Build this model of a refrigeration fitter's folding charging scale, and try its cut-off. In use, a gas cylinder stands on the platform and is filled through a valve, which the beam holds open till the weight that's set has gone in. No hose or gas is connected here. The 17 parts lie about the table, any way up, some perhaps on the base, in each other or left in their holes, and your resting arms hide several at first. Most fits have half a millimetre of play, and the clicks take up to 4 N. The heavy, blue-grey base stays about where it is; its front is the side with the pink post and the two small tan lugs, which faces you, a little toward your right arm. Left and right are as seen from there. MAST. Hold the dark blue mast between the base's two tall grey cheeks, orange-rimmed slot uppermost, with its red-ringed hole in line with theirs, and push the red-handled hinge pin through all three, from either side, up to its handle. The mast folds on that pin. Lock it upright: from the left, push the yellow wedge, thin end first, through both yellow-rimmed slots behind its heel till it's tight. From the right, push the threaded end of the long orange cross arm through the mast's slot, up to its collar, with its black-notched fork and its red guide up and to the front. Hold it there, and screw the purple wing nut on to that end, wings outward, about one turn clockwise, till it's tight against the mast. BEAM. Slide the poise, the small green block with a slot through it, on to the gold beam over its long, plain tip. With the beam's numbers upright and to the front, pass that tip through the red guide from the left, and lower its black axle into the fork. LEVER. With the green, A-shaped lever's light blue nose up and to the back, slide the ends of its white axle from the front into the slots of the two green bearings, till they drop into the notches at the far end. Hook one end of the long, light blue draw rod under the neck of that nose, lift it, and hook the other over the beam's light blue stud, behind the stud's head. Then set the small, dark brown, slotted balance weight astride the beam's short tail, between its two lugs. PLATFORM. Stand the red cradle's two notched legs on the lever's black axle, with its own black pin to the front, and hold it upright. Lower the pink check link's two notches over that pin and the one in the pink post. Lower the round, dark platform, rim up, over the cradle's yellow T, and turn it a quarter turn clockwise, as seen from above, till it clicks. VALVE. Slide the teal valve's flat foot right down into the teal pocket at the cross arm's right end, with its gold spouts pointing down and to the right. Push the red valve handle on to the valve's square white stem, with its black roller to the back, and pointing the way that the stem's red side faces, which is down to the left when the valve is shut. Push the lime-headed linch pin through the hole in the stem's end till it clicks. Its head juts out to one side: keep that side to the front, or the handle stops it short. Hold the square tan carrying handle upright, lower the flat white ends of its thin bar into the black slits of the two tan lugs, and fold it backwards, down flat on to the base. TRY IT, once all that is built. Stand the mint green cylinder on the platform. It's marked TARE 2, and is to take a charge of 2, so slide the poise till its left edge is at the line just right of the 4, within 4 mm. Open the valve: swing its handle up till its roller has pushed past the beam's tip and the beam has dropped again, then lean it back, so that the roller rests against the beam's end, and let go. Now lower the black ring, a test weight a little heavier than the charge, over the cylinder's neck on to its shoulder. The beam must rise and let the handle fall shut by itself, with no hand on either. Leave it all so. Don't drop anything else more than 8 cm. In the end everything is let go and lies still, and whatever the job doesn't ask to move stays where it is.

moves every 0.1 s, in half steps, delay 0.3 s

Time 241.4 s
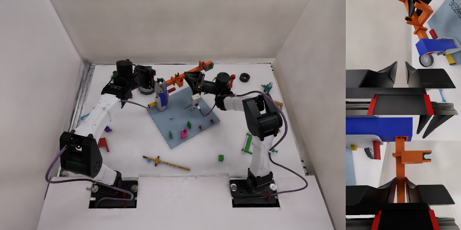C560 R516689413404501526499400500024 L480670404562538568498588452027

R489496491
R489496491
R489496491
R487496493
R487496493
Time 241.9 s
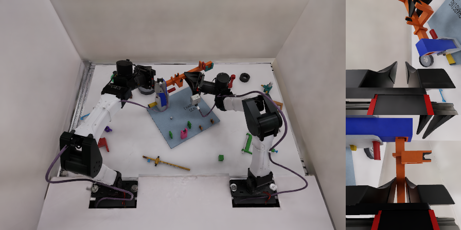C560 R515689413404500527500400500024 L480670404562538568498588452027

R487496493
R489496491
R490496490
R490496490499494501490
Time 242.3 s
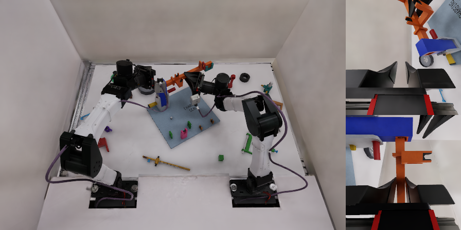C560 R515689413404500528500400500024 L480670404562538568498588452027

R490496490499494501490
R490496490499494501490
R496496493499494501490
R502496496499492501490
